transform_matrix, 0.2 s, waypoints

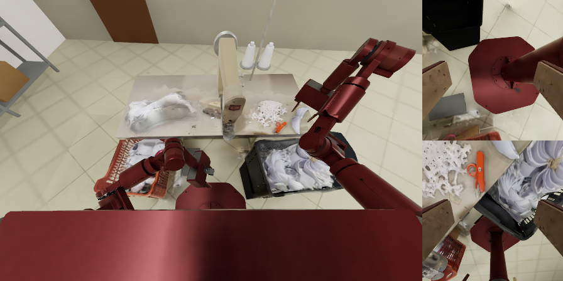R 475 -428 198, 0 1 -100, -72 -70 0, 74. L 214 2 29, -23 -46 -86, -97 17 17, 74. Base. Head 0 63. Camera 80 0 703, 45 0 -89, 0 -100 0
right matrix: 0.696 -0.718 -0.003 0.475 -0.718 -0.696 0.006 -0.428 -0.007 -0.002 -1.000 0.198; gripper: 0.074
left matrix: -0.069 -0.970 -0.232 0.214 -0.872 0.172 -0.459 0.002 0.485 0.171 -0.858 0.029; gripper: 0.074
base: 0.000 0.000 0.000
head: 0.000 1.100

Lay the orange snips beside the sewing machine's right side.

right matrix: 0.696 -0.718 -0.004 0.475 -0.718 -0.696 0.006 -0.429 -0.007 -0.001 -1.000 0.198
left matrix: -0.069 -0.970 -0.232 0.214 -0.871 0.172 -0.460 0.002 0.486 0.171 -0.857 0.028
base: 0.010 0.002 0.001
